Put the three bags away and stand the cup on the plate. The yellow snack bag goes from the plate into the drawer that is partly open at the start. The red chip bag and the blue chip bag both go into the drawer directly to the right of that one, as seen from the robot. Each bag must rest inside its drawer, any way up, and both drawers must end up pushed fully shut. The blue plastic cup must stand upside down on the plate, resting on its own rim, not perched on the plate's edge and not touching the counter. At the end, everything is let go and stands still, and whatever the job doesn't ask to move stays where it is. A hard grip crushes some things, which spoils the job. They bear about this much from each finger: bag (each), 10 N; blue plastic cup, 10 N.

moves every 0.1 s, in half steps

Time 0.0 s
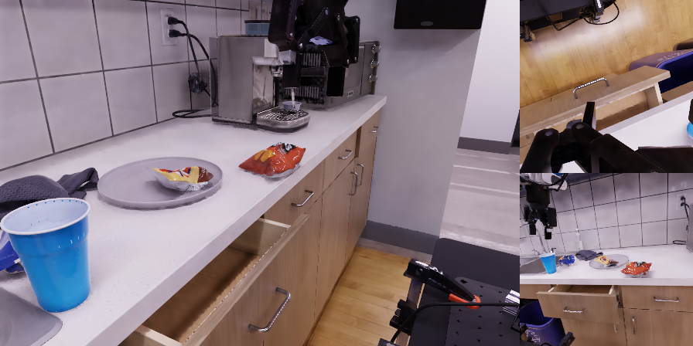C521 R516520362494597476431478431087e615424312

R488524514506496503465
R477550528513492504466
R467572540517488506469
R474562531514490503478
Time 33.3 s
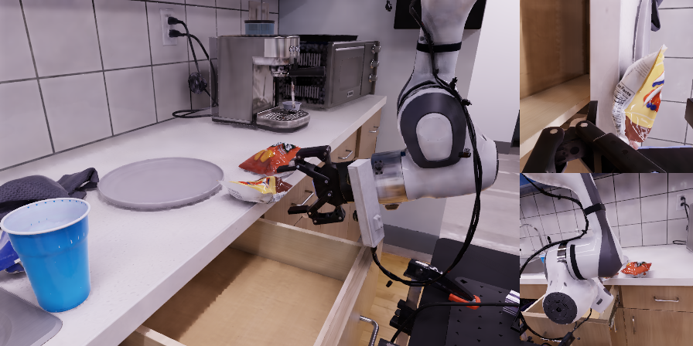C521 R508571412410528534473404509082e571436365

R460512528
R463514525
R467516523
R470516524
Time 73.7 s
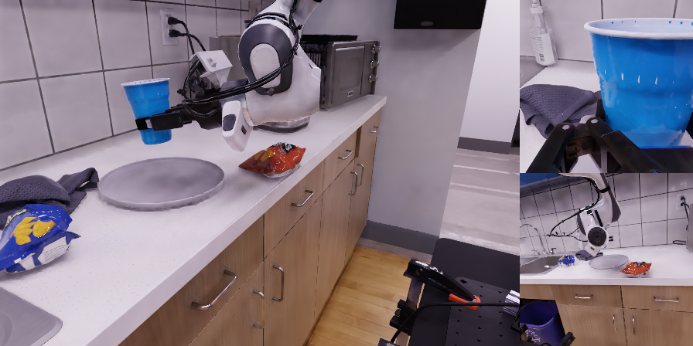C521 R442542430404521519520500598069e566443372

R496534513
R496530513
R496522510
R497510506
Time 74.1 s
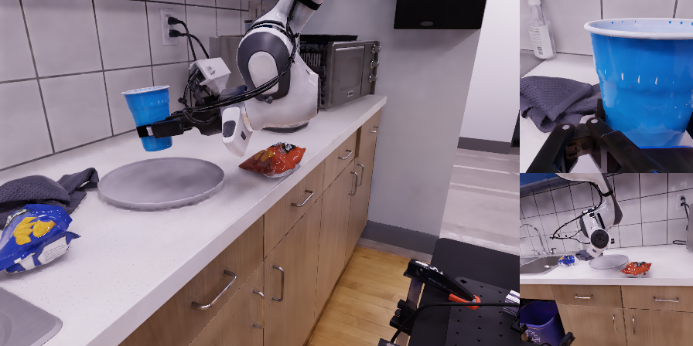C521 R441546432404523518519500598069e565446374

hold
R501494499
R503492497
R504494496
R504494496
R504494496
R504494496
R504494496
R504494496
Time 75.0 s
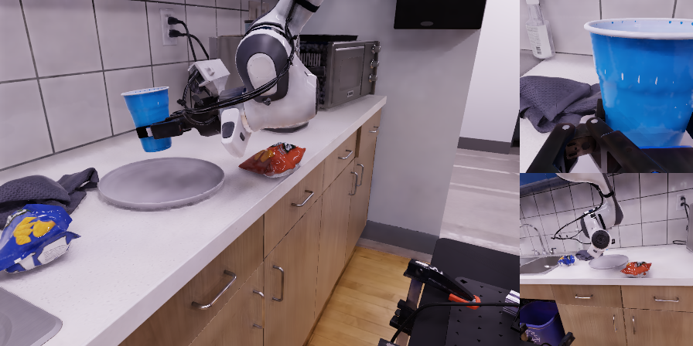C521 R440546432404522518519500598069e565447375

R504496496
R504498496
R504500496
R504502499
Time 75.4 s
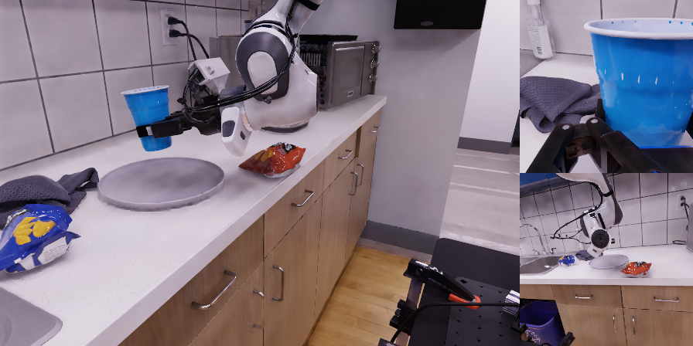C521 R441546432404523518519500598069e565446375

R503502500
R500500500
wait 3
R500500500543490492500
R500500500585480484500
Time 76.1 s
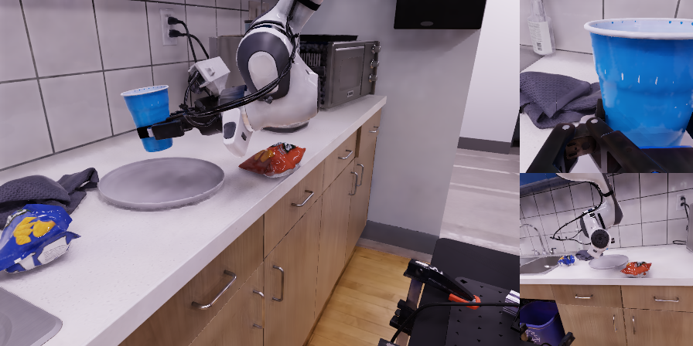C521 R441546432404523518516490598069e565446374

R500500500618472478500
R499500499633468477500
R496496499639466477500
R496494496642464477500
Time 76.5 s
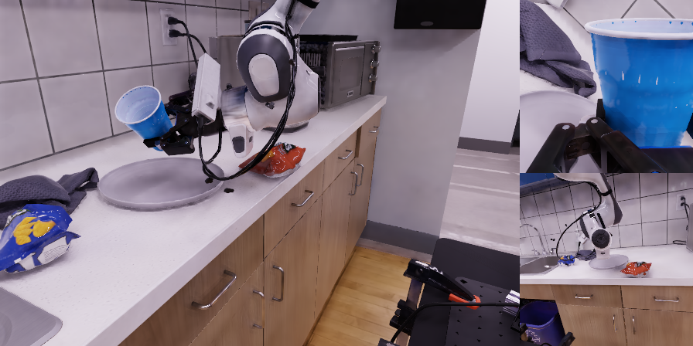C521 R441547432405524518496430572069e563445372

R497494497643464476500
R497494497646464476500
R497494497646464476500
R497494497646464476500
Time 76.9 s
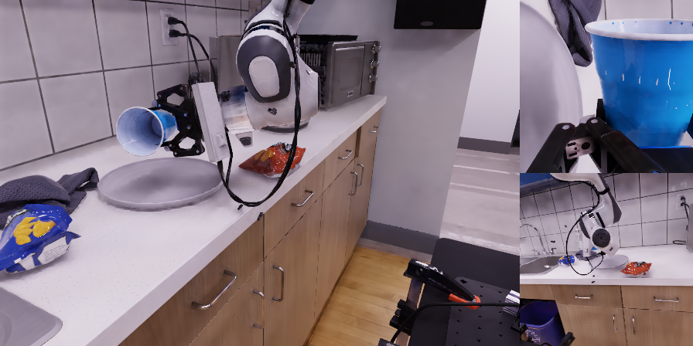C521 R441547432405524517476403504069e560444369

R497496497645466477500e468494464
R497496500645466477500e468494464
R496494499645466477500
R496494499646466476500
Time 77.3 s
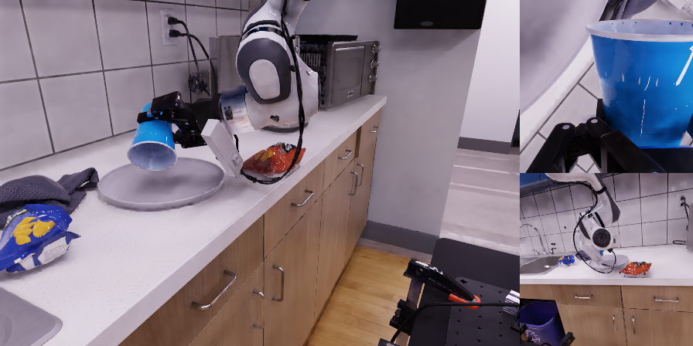C521 R441547432405525517470430435069e556444365

R496492499647466477500
R497492500647466477500
R497504500605476485500
R497516500562486493500
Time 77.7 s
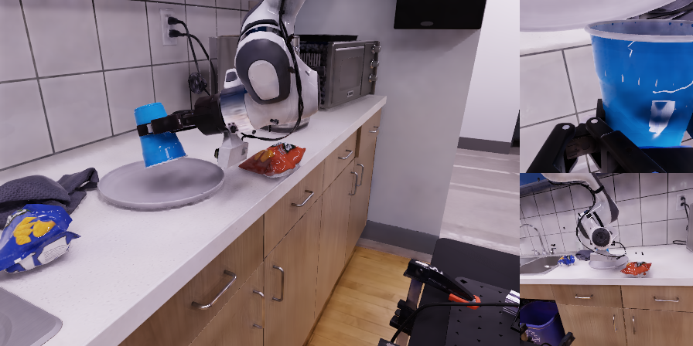C521 R441547432405525518479486403069e554443362

R497526500530494499500e466516488
R497534503517498503500e462522492
R493542504511498503500
R489548503508498503500
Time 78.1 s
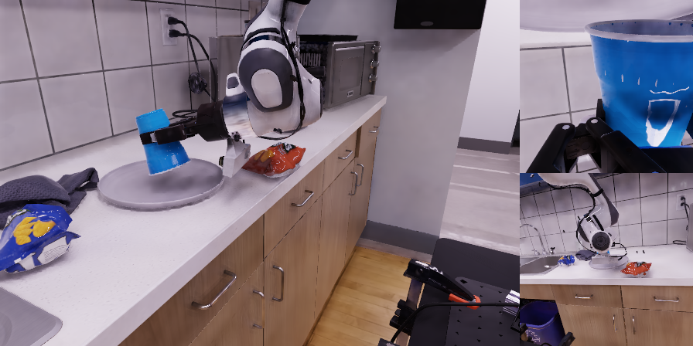C521 R442551431405525518480494402069e551444361

R489548505507500502500
R489548508506500503500
R491540508507500504500e458532494
R496532510507500504500e458528488
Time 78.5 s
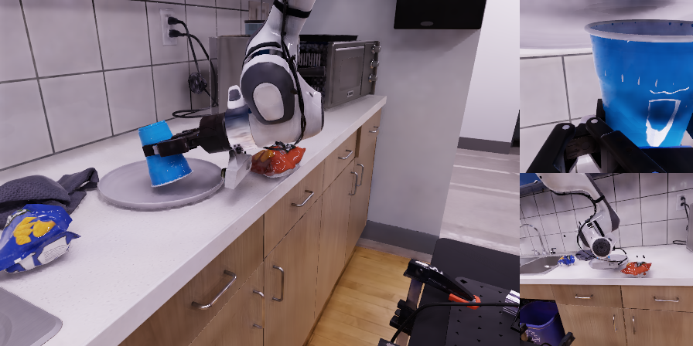C521 R443557431405525518480494402069e549447362

R500526508508500503500
R504522501506500503500
R503514503
R506512503
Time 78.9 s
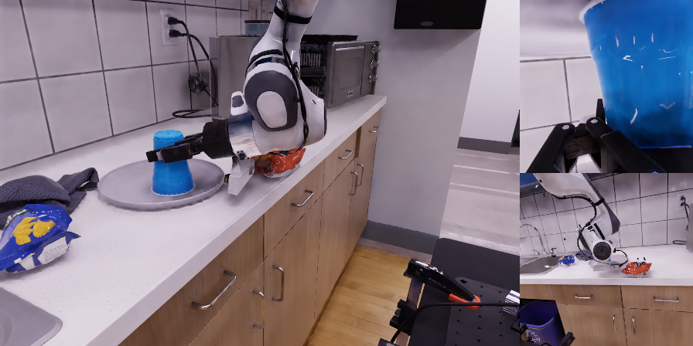C521 R445559430405525518480494402069e547448361

R507512504506500503500e473512481
R507510502506500503500e469512477
R507512499
R504514496
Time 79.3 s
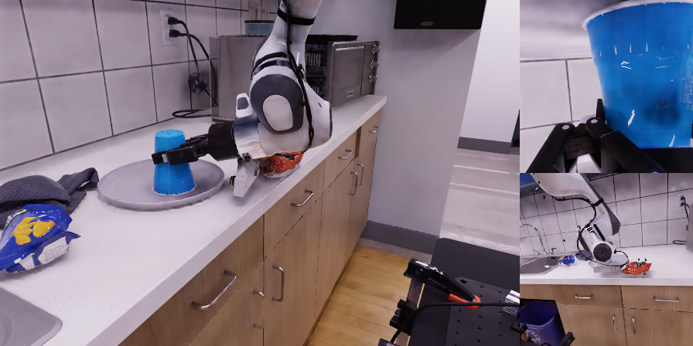C521 R447560430405525518480496402069e545448359

R504512499
R501510504
R497506506e476514487
R494506506e476514487
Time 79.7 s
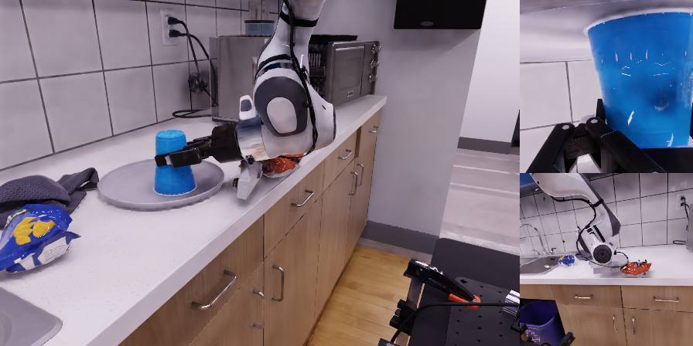C521 R449561430405525518480496402069e545448359

R490506504
R489506503
R489506503
R490506504
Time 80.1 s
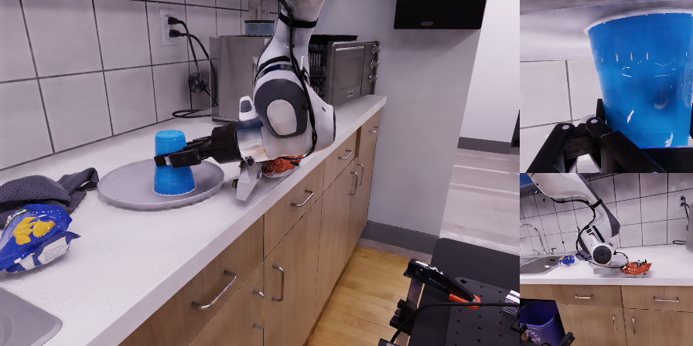C521 R449561430405524518480496402069e544448358

R493506504
R494506506
R496506504
R497504503
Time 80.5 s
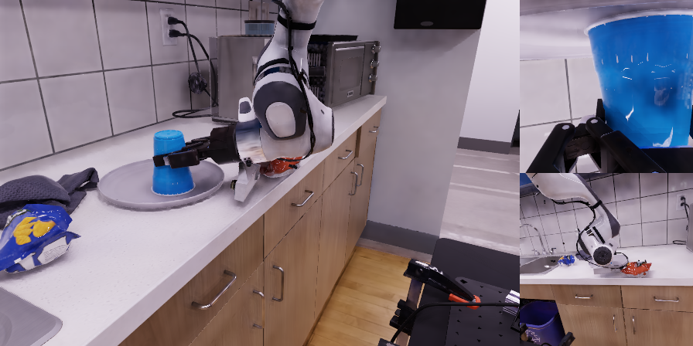C521 R448561430404522518481496402069e542449357

R499504501
R501504501
R501504501
R501504501
R501504501
R503504500
R503504500
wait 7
R503502500500500500518
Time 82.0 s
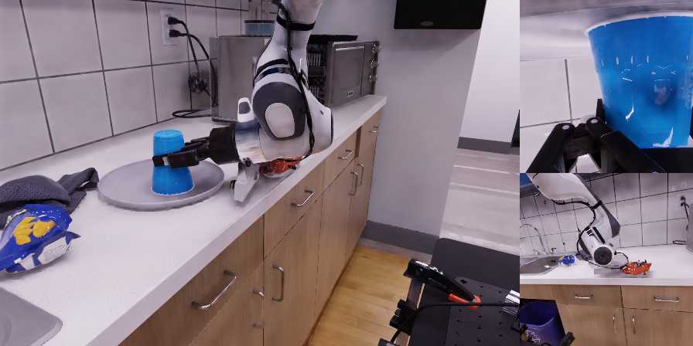C521 R447561430404523518481497402071e542450357

R503502500500500500518
R500500500500500500514
R496488501501500501506
R496484501
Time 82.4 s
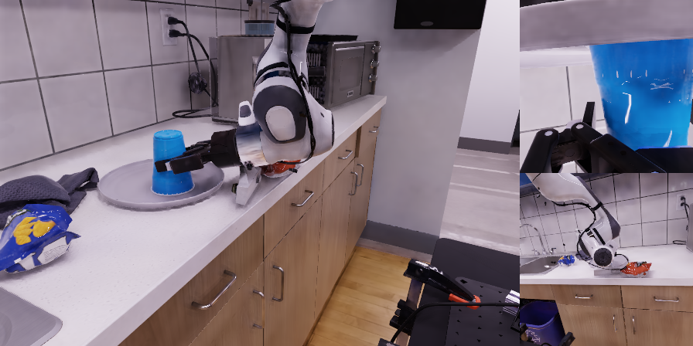C521 R448563430405524518480496402087e542450358

R496484501
R496486501
R497486500
R499488499
R501490499
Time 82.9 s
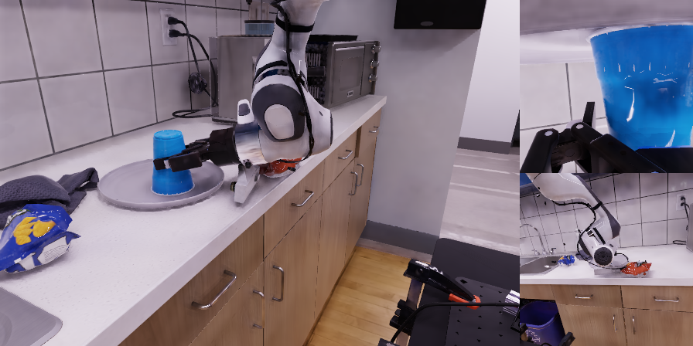C521 R447562431404523518481497402087e542450358

R501494499
R513476496
R524458493
R540436489
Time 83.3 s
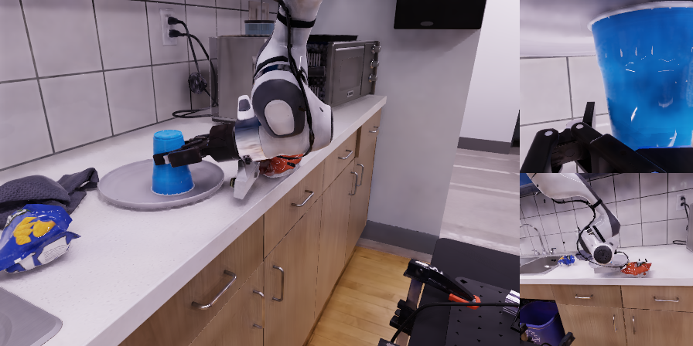C521 R447560431404523519480497402087e543449357

R553422485
R575408477e571422456
R594398470e590414449
R610394464
